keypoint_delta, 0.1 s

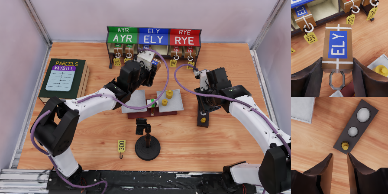R 238 836 439, -17 87 45, 94 0 35, 25. L 13 782 585, 47 31 82, 86 2 -51, 44. Camera 965, 0 86 50, 100 0 0

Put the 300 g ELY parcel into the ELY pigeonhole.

R500500500496500498504500502 L561521518411493556421494504
